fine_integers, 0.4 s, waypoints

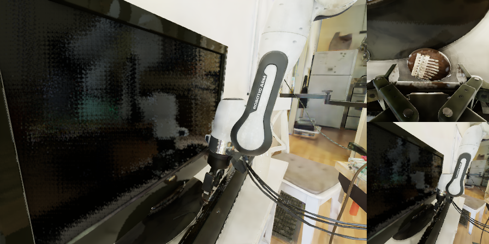R 544 -124 28, 14 2 -99, -30 -95 -6, 89. Camera 520 456 434, 21 -95 -25, -97 -22 2
54408,-12372,2771,-30573,4696,-2099,8920

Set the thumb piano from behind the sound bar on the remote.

55141,-12680,1390,-30640,4552,-2336,8920
